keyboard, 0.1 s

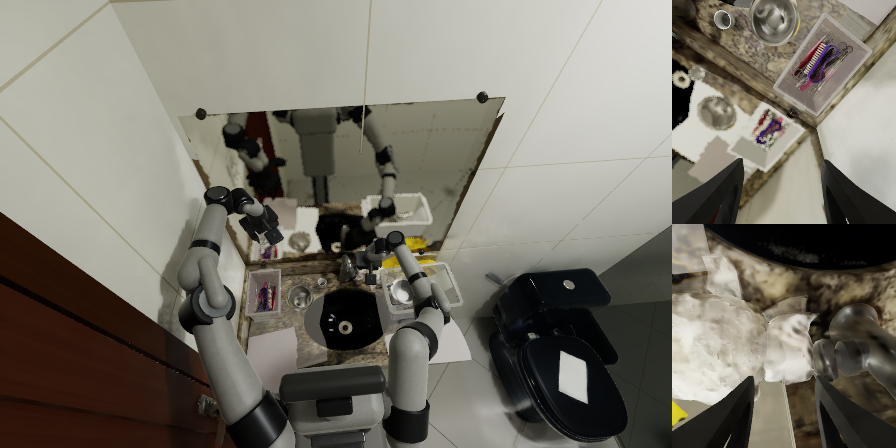R 104 1091 616, -13 99 8, -99 -13 -1, 38. L -242 765 553, 0 100 0, -77 0 -64, 48. Camera 1182, -1 79 62, 100 2 0

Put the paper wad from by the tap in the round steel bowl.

R> d1 f6 w2 i1 x1
